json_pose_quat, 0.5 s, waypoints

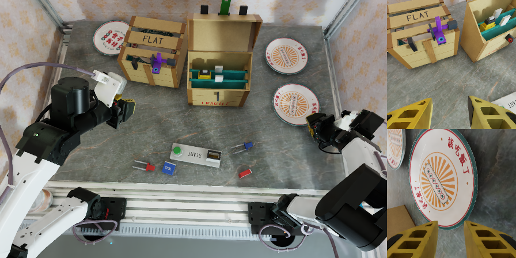R 305 -421 66, 64 22 -74, -61 -45 -65, 27. L 292 180 245, 67 -37 -64, -47 -88 2, 37. Camera 10 -29 844, 32 2 -95, 3 -100 -1
{"right": {"position": [0.305, -0.421, 0.066], "rotation": [0.267, -0.815, 0.453, -0.242], "gripper": 0.027}, "left": {"position": [0.292, 0.180, 0.245], "rotation": [0.113, 0.879, -0.214, 0.411], "gripper": 0.037}}

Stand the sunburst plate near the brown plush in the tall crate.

{"right": {"position": [0.305, -0.435, 0.054], "rotation": [0.273, -0.778, 0.532, -0.191], "gripper": 0.026}, "left": {"position": [0.294, 0.178, 0.246], "rotation": [0.109, 0.879, -0.213, 0.414], "gripper": 0.036}}
